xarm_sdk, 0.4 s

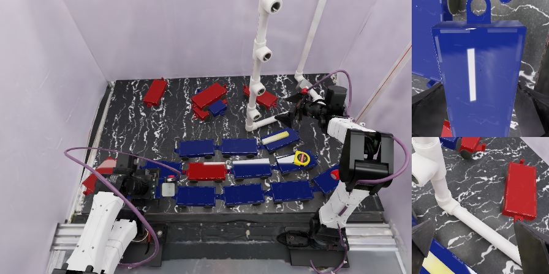R 454 -222 159, 53 82 -22, 85 -52 11, 91. L 142 279 84, 30 -32 -90, -95 -3 -31, 71. Camera -175 15 939, 53 6 -84, 4 -100 -5
right.set_servo_cartesian([454.1, -222.1, 158.8, 153.7, -75.7, 84.3])
right.set_gripper_position(845)
left.set_servo_cartesian([142.4, 278.6, 83.6, -161.2, -18.3, -94.0])
left.set_gripper_position(654)

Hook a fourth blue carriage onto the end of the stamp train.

right.set_servo_cartesian([589.7, -177.7, 148.0, 164.5, -68.5, 65.5])
right.set_gripper_position(850)
left.set_servo_cartesian([140.9, 274.0, 62.7, -166.4, -19.7, -93.6])
left.set_gripper_position(540)
